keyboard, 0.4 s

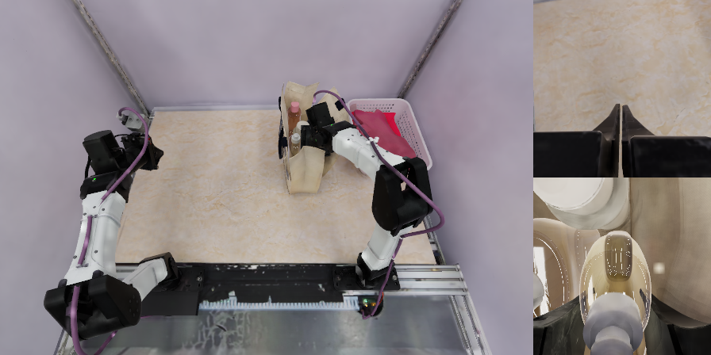R 140 732 529, -6 83 56, 100 6 1, 49. L -351 604 449, 19 44 88, 98 0 -21, 0. Camera 854, -3 86 50, 100 3 0

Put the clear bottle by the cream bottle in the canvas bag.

R> w1 x43
